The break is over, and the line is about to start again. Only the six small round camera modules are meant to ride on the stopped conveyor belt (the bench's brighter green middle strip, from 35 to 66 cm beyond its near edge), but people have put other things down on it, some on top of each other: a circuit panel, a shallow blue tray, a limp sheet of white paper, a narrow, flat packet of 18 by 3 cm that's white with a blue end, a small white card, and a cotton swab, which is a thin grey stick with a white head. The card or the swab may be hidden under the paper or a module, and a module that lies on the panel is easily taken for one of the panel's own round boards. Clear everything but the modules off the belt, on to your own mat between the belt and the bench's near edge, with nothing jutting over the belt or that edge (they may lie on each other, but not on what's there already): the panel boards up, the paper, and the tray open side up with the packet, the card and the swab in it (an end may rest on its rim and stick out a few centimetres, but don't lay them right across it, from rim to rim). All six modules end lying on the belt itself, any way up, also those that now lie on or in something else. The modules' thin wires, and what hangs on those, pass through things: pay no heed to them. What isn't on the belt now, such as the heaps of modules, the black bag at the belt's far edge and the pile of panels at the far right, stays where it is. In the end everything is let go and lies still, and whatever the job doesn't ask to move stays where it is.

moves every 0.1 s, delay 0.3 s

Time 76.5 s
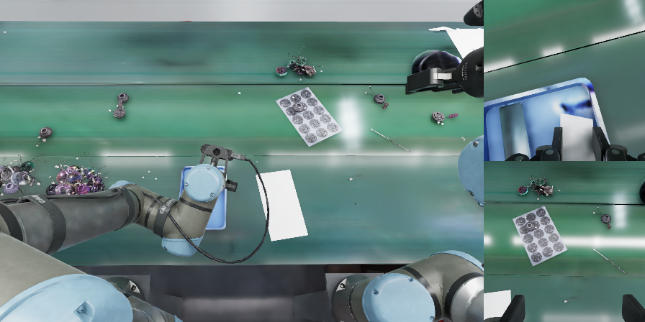C563 R594612346498587549600500503088 L483707337502591542598507481030

L494496489504492496490
L495497492503494497490
L497498495502497499490
L499499497
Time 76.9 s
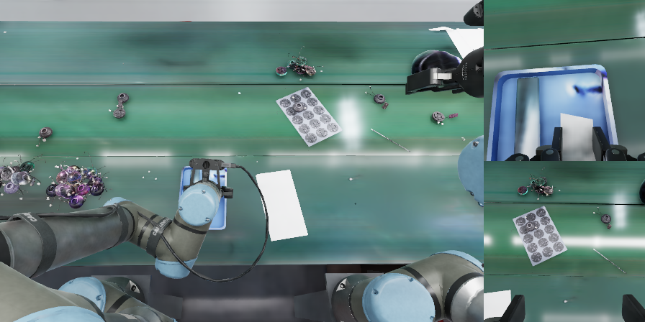C563 R594612346498587549600500503088 L480706331500588548600502496030

hold
hold
hold
hold
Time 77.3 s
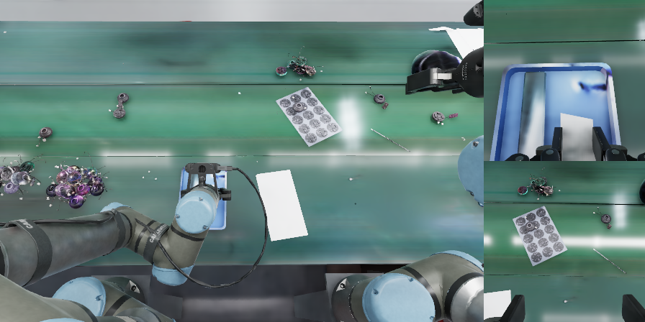C563 R594612346498587549600500503088 L479705329500587550600500500030

L500503500
L500506500
L500509500
L499507500
L499506500
L500506500
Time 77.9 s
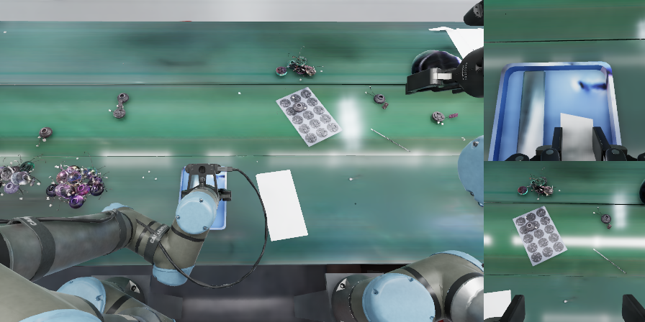C563 R594612346498587549600500503088 L479706329500587550600500500030

L500507499
L500506499
L500505500
L500505500
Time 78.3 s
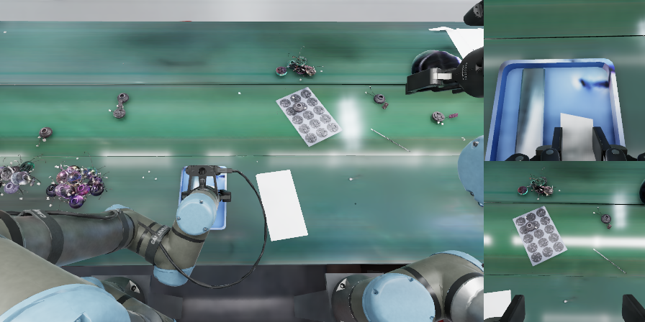C563 R594612346498587549600500503088 L479709329500587550600500500030

L500505500
L500504500
L500504500
L500503500
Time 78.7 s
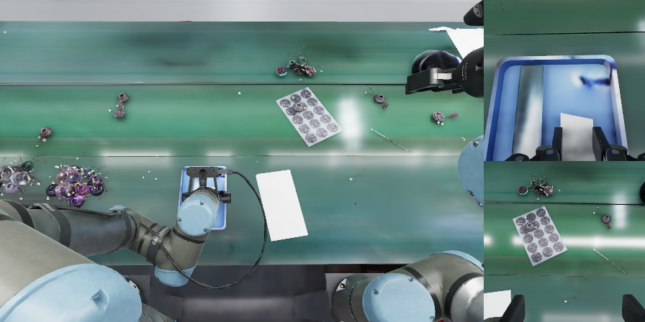C563 R594612346498587549600500503088 L479710329500587550600500500030

L500503500
L500503500
L500503500
L500503500
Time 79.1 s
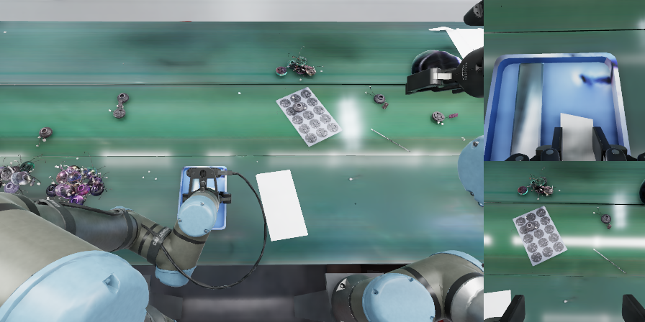C563 R594612346498587549600500503088 L479711329500587550600500500030

L500503500
L500504500
L500504499
L500503500
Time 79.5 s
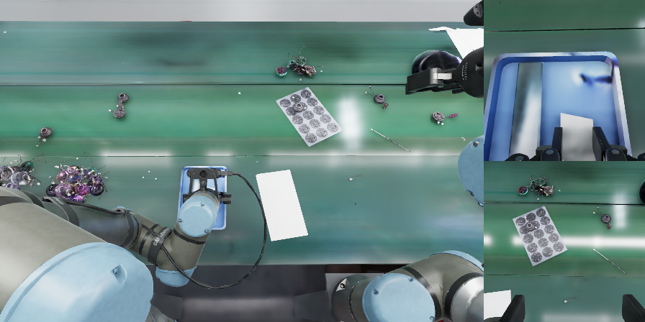C563 R594612346498587549600500503088 L479712329500587550600500500030

L500502500
L500502500
hold
hold
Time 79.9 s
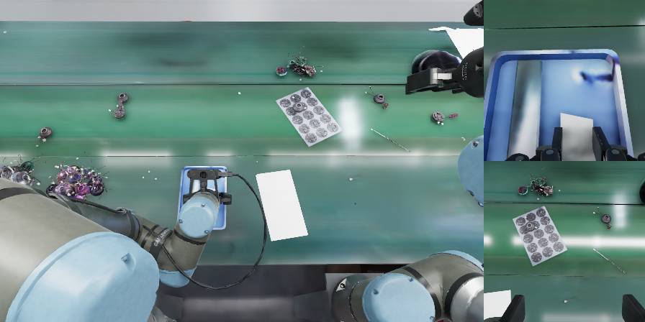C563 R594612346498587549600500503088 L479713329500587550600500500030

hold
L499500500500499500514
L499500500500499500508
L500500500500500500508
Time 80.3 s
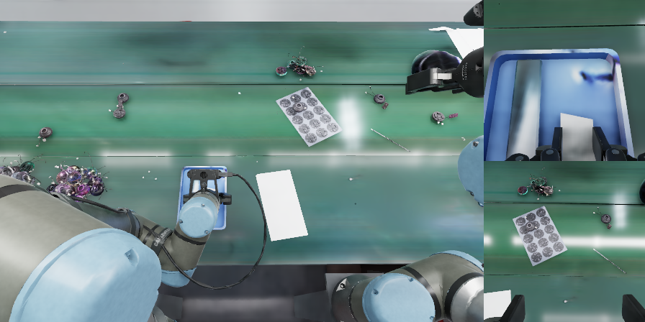C563 R594612346498587549600500503088 L479714329500587550600500500030

hold
L501492500
L500486500
L492475504
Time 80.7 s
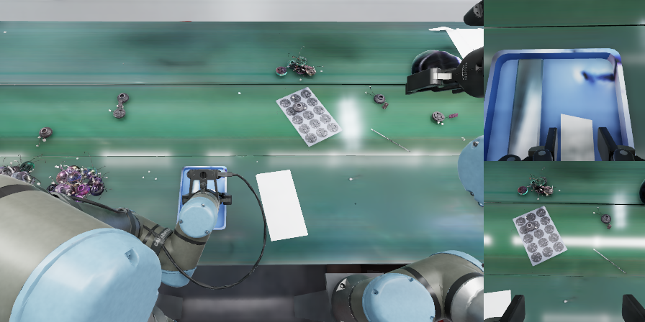C563 R594612346498587549600500503088 L479714329499587550600500501039

L485470508
L486478507
L494490503
hold
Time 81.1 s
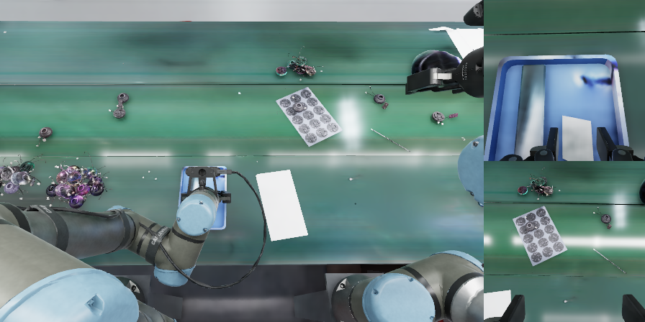C563 R594612346498587549600500503088 L477708330499587550600500500038

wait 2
L499500503500499500500
L495499510498497500500
L489499519496494500500
L481497529494491500500
L473495536493489499500
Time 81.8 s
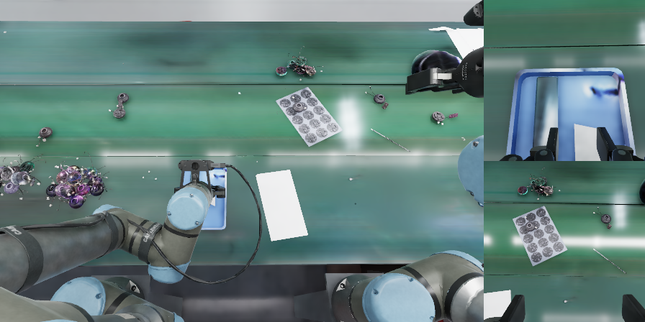C563 R594612346498587549600500503088 L474704331499587550600500501038

L464491541491486499500
L456487543490484498500
L449483543489483498500
L442479540488482497500
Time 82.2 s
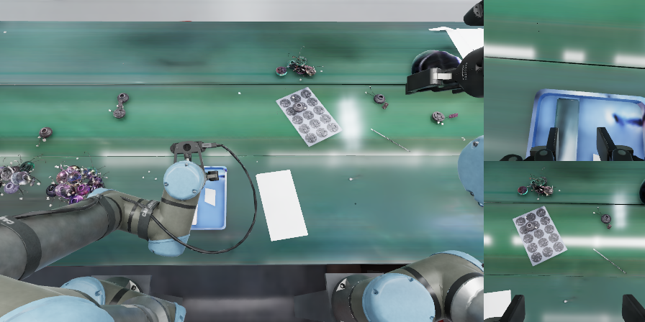C563 R594612346498587549600500503088 L467703342494590542599500513038

L436474535488481496500
L432470528488480495500
L432468520489481494500
L434466513490482494500
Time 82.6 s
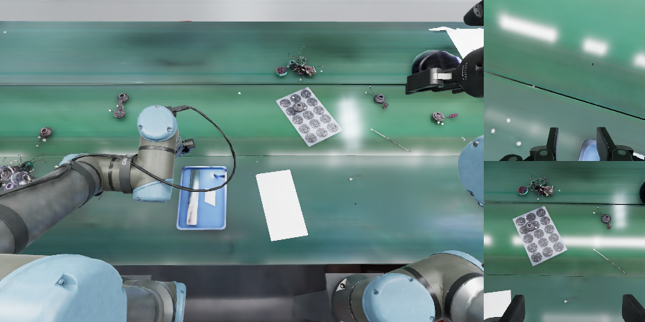C563 R594612346498587549600500503088 L448697356490596527594501534038

L437465506491482494500
L443466501492483494500
L451468497493485494500
L460473495495489495500
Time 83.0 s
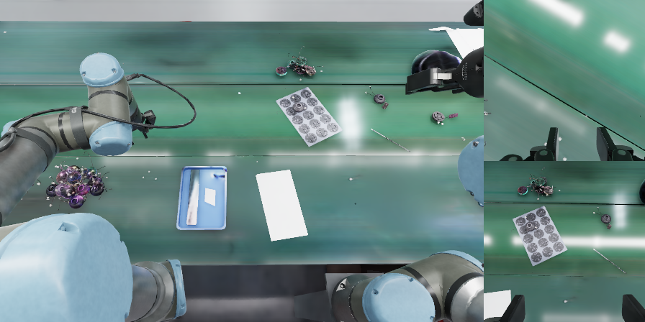C563 R594612346498587549600500503088 L423686363492599510584501555038

L471479494496492496500
L482486496498495498500
L493493498499497499500
L498498500
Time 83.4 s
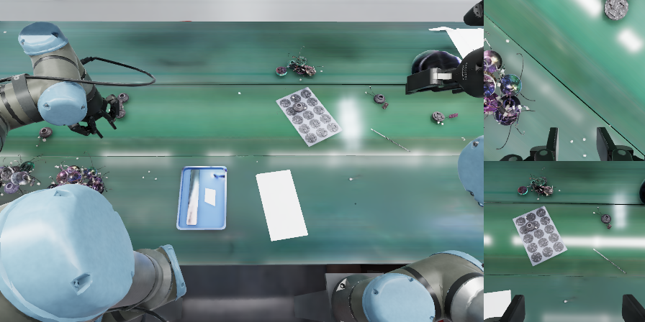C563 R594612346498587549600500503088 L406675362498600501573500569038

hold
hold
hold
R498501503
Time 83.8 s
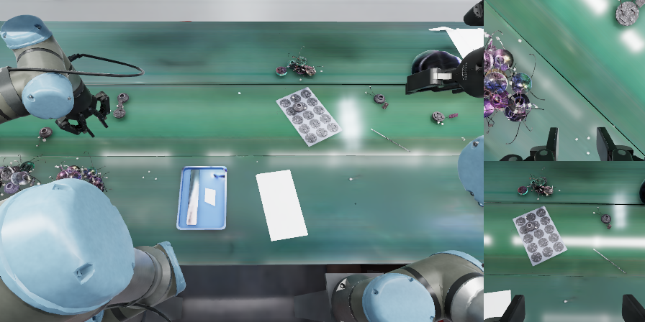C563 R594612346498587549600500503088 L403673361500600500570500571038

R494505513498502501500
R487512527496505502500
R480520542493507504500
R474529553492509505500
R470540562490511505500
R466552568489513505500
R463565571487514505500
